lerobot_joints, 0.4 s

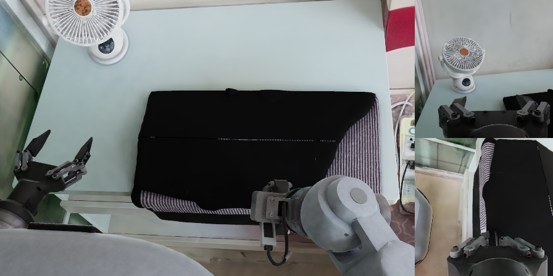R joints -77 52 13 124 -34 -22 -61, 321 -103 55, 34 46 -82, 93 -2 38, 11. L joints 109 -69 -36 -130 -19 8 -1, 387 234 196, 95 -16 -26, -17 -99 1, 90. Camera 15 -195 891, 46 21 -86, 11 -98 -18
{"right_j1.pos": -76.8, "right_j2.pos": 51.7, "right_j3.pos": 12.9, "right_j4.pos": 123.9, "right_j5.pos": -34.4, "right_j6.pos": -21.8, "right_j7.pos": -61.1, "right_grip.pos": 13, "left_j1.pos": 108.5, "left_j2.pos": -69.4, "left_j3.pos": -36.3, "left_j4.pos": -130.1, "left_j5.pos": -18.7, "left_j6.pos": 7.5, "left_j7.pos": -0.9, "left_grip.pos": 100}

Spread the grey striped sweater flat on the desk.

{"right_j1.pos": -75.3, "right_j2.pos": 47.5, "right_j3.pos": 14.1, "right_j4.pos": 127.1, "right_j5.pos": -34.3, "right_j6.pos": -20.1, "right_j7.pos": -64.6, "right_grip.pos": 29, "left_j1.pos": 108.5, "left_j2.pos": -69.4, "left_j3.pos": -36.3, "left_j4.pos": -130.1, "left_j5.pos": -18.7, "left_j6.pos": 7.5, "left_j7.pos": -0.9, "left_grip.pos": 100}
